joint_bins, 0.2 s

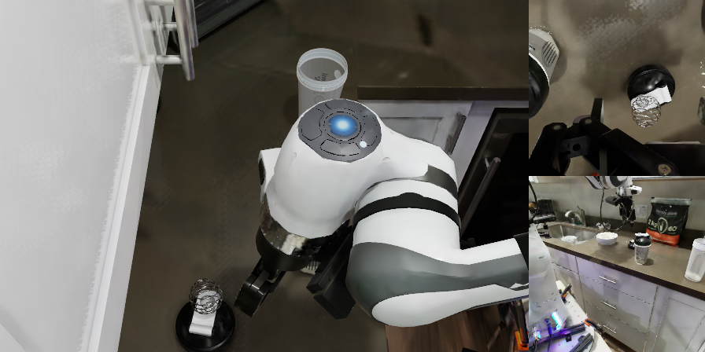R joints -2 -7 12 -122 -1 127 26, 558 95 184, 18 0 -98, 24 97 4, 88. Camera 448 437 906, 19 -56 -80, -95 -32 0

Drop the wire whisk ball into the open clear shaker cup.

128 144 127 136 125 144 137 253
